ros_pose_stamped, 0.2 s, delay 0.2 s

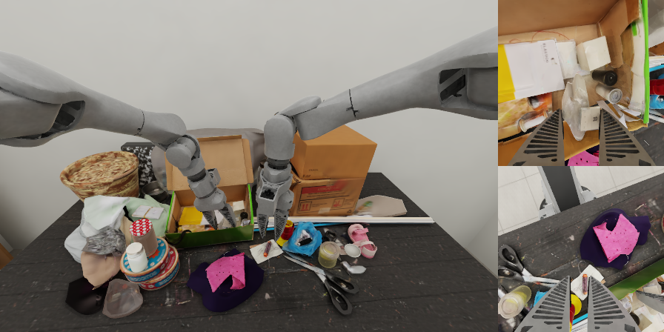R 310 -42 157, -6 3 -100, 35 94 0, 31. L 414 111 87, 8 -28 -96, -15 -95 27, 66. Base. Camera -119 26 649, 87 0 -50, 0 -100 1
right_pose: {position: {x: 0.3100, y: -0.0425, z: 0.1573}, orientation: {x: -0.178, y: -0.983, z: -0.007, w: 0.033}}
right_gripper: {position: 0.0311}
left_pose: {position: {x: 0.4144, y: 0.1114, z: 0.0870}, orientation: {x: 0.987, y: -0.071, z: 0.050, w: 0.139}}
left_gripper: {position: 0.0655}
base: {forward: 0.0000, left: 0.0000, turn_left: 0.000}

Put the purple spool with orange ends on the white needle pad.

right_pose: {position: {x: 0.3101, y: -0.0423, z: 0.1571}, orientation: {x: -0.178, y: -0.983, z: -0.007, w: 0.033}}
right_gripper: {position: 0.0322}
left_pose: {position: {x: 0.4144, y: 0.1088, z: 0.0884}, orientation: {x: 0.986, y: -0.070, z: 0.053, w: 0.142}}
left_gripper: {position: 0.0554}
base: {forward: -0.0001, left: 0.0002, turn_left: 0.000}
